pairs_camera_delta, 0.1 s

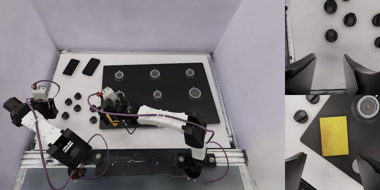R -152 86 894, -46 -16 87, 78 -54 32, 86. L -467 80 886, 1 -26 96, 100 2 -1, 46. Camera 992, 2 -50 -87

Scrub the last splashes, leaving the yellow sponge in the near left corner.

R: position x=-1 y=+1 z=+0 rotation rx=-0.1 ry=+0.0 rz=-0.6 grip=+1 | L: position x=+0 y=+0 z=+0 grip=+1
